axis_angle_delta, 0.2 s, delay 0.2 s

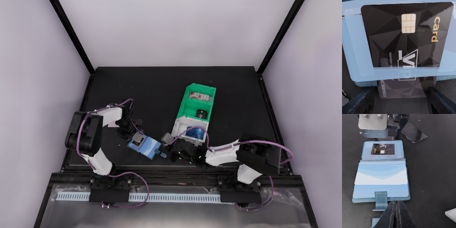R 161 51 84, 46 72 -52, 85 -52 2, 0. L 249 245 16, -3 -5 -100, -85 53 0, 51. Camera -182 -3 965, 51 3 -86, 2 -100 -2

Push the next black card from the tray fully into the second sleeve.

right position: -1.0 -0.1 -0.4; rotation: 0.68 0.25 0.69 1.9
left position: -0.4 0.1 -0.1; rotation: -0.02 0.96 0.28 0.8; gripper: 5.0
